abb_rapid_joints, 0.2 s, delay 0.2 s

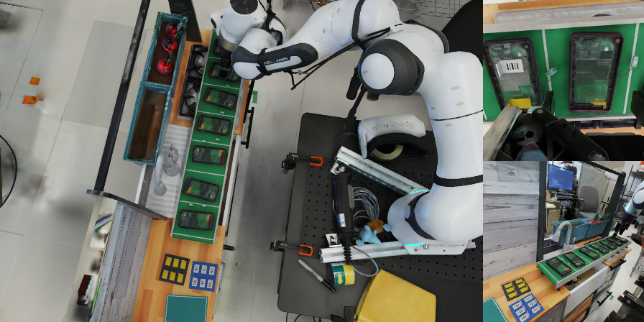R joints -57 65 29 -78 -33 145 -18, 632 -410 118, 18 0 -98, 2 100 0, 79. Camera 455 201 1291, 5 -24 -97, -98 -19 0
MoveAbsJ [-56.9,65.1,28.5,-78.0,-32.5,145.1,-18.4], vmax, fine, tool0;
g_MoveTo 79.5;

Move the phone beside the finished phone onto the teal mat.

MoveAbsJ [-56.6,65.9,28.1,-78.0,-33.2,145.8,-18.0], vmax, fine, tool0;
g_MoveTo 79.6;
